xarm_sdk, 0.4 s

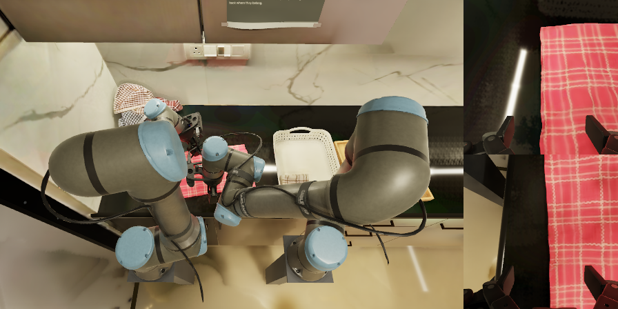R 245 83 60, -2 13 -99, 99 14 0, 87. L 456 126 54, 7 -47 -88, -99 -15 0, 87. Camera -136 2 996, 50 0 -86, 0 -100 1
right.set_servo_cartesian([245.4, 82.6, 59.7, 179.9, -7.5, 98.0])
right.set_gripper_position(846)
left.set_servo_cartesian([455.6, 125.8, 54.4, 179.7, -28.6, -81.3])
left.set_gripper_position(843)

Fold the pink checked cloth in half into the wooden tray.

right.set_servo_cartesian([242.0, 84.1, 55.9, 180.0, -7.1, 98.8])
right.set_gripper_position(813)
left.set_servo_cartesian([455.7, 125.7, 54.5, 179.8, -28.6, -81.3])
left.set_gripper_position(813)
